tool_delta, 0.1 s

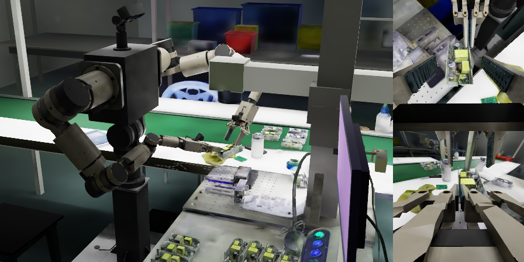R 88 736 1793, 84 32 45, 50 -9 -86, 3. L 146 708 1802, -46 82 -35, -49 9 87, 74. Camera 833, 0 34 94, 100 0 0

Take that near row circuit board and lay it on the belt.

R516501491500500500497 L500500500500500500500
